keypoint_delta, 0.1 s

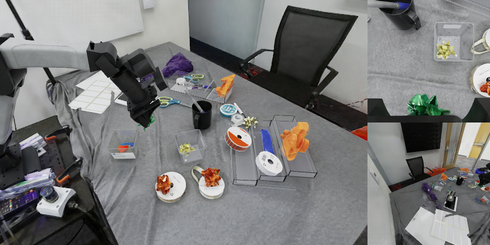R -165 463 527, 38 92 11, 26 1 -97, 42. Camera 623, -4 67 74, 100 6 0

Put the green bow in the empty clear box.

R525512489533483501530482509
